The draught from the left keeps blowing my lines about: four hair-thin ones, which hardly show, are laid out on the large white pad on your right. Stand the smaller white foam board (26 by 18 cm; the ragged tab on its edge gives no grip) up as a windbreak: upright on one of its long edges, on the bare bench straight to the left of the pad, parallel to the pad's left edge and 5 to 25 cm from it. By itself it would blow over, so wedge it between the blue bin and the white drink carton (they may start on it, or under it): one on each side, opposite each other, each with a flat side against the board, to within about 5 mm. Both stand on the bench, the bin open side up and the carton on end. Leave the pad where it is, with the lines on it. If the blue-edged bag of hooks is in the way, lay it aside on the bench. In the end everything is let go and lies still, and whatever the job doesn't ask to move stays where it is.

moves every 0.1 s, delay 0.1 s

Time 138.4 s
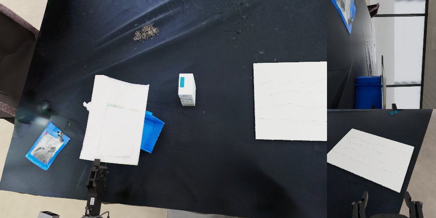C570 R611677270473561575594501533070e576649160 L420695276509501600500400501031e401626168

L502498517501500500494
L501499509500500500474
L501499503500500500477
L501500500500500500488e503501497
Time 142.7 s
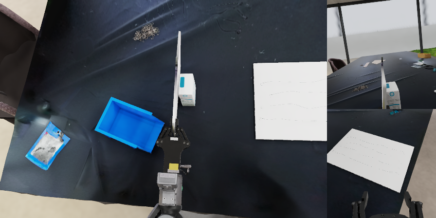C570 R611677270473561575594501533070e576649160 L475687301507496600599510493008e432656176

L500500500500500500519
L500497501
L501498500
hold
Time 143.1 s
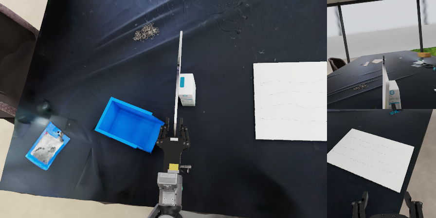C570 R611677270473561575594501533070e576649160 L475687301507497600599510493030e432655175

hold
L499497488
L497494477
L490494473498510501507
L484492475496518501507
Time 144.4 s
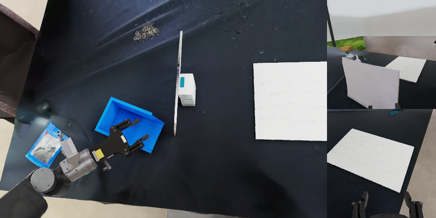C570 R611677270473561575594501533070e576649160 L453682294587518545545504411045e380619207

L475500528498529522500
L482499532500526524500
L489499532502524526500
L494500534504522528500
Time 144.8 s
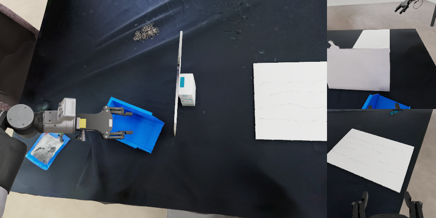C570 R611677270473561575594501533070e576649160 L444687301586551502499505400045e382624223

L496500532504522528500
L491505527503523531500e506452566
L488505523502520529500e510454557
L489502523503517525500e513459549
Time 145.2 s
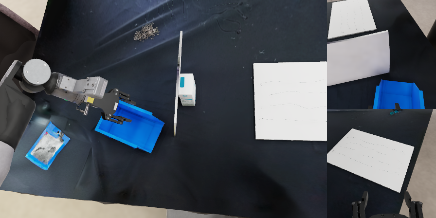C570 R611677270473561575594501533070e576649160 L444690309562576483470504405045e385618243

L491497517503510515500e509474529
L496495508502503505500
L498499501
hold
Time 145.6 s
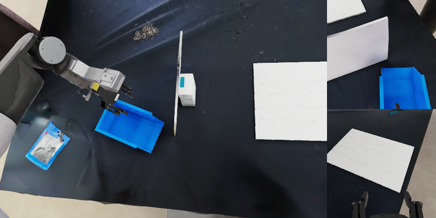C570 R611677270473561575594501533070e576649160 L442690314546586479458500409045e388609253

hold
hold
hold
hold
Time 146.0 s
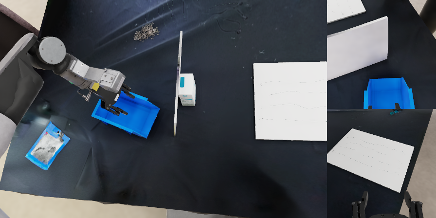C570 R611677270473561575594501533070e576649160 L442690314546586479458500409045e388609253

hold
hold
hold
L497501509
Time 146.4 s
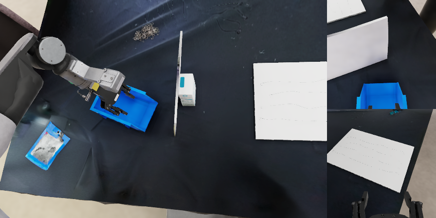C570 R611677270473561575594501533070e576649160 L442690314546587479459500409045e388609254

L494502517
L492502528
L489503536
L489502533
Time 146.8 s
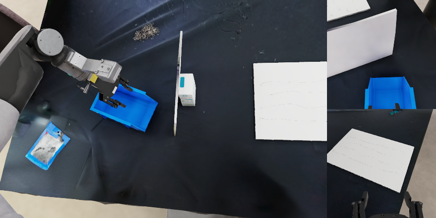C570 R611677270473561575594501533070e576649160 L439690322547586479459500409045e392607260

L490502526
L494501514
L496501505
hold
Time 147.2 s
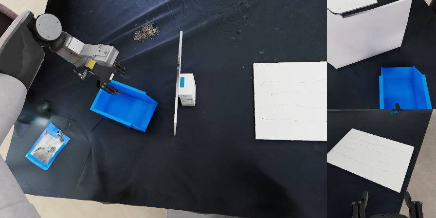C570 R611677270473561575594501533070e576649160 L436691330546587480459500409045e400604269

hold
hold
hold
hold
L502503499500500500496
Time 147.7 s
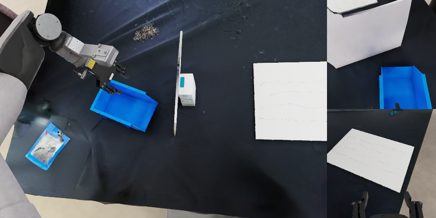C570 R611677270473561575594501533070e576649160 L436691330546587479459500409045e401604269

L502507499
L502509499499500500492
L502510498499500500494
L502510498500499500492e504496504
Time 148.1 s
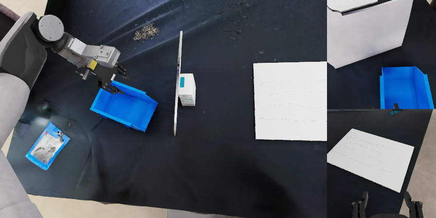C570 R611677270473561575594501533070e576649160 L437693330546586479459500409038e402605270

L502510498500499500494e504495505
L499509497499501502494
L502508499
L502509499
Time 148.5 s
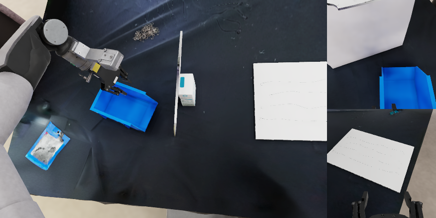C570 R611677270473561575594501533070e576649160 L438696330546587479459500409030e403604271

L501511498
L500507499500500500471
L500503499500500500471e502497502
L500501499500500500484e501496502
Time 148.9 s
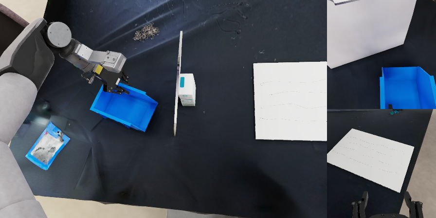C570 R611677270473561575594501533070e576649160 L439699330546586479459500409010e404605272

hold
hold
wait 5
L498491502500493500499
L496481504500487500499
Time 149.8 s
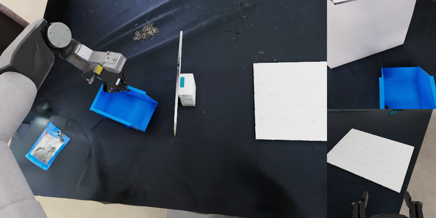C570 R611677270473561575594501533070e576649160 L439699330546587480461499408003e403604271

L494482506501478500499
L494488506501471500499
L493493502500468499499
L494495502500468499499
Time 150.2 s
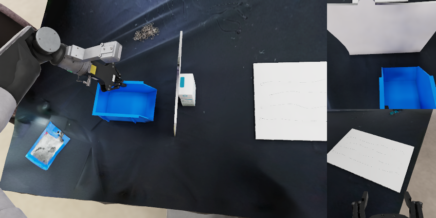C570 R611677270473561575594501533070e576649160 L437694332549587498495500400003e394598263

L495496501500468499499
L496496502500468499499
L499495501500468499499
L501495500501468500499e486508472
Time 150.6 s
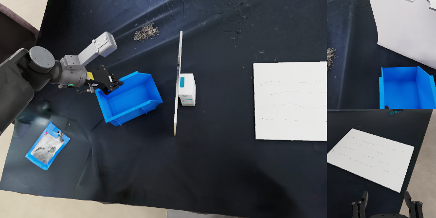C570 R611677270473561575594501533070e576649160 L434694334545587521543500410003e385597251

L505496497501469500499e489511476
L508499495500468499499
L511501492499469499499
L514501490500469499499
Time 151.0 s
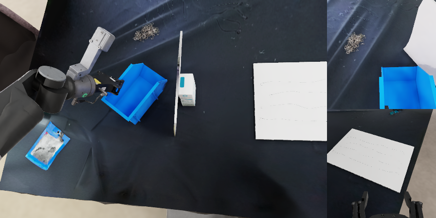C570 R611677270473561575594501533070e576649160 L435693334529587541581500442003e381600244

L517502489500470500499
L520502489500471500499
L519501492500478499499e507515513
L515501494500485499499e507514511
